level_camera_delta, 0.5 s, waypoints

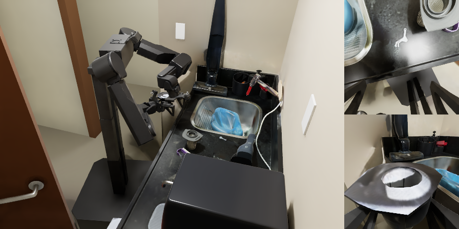R -49 865 1423, 70 7 71, 71 0 -70, 65. L 31 803 1219, 23 96 -16, -57 0 -82, 99. Base. Camera 959, 0 56 83, 100 0 0

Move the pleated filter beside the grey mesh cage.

R500500500500500500493 L500500500500500500500 B516481500
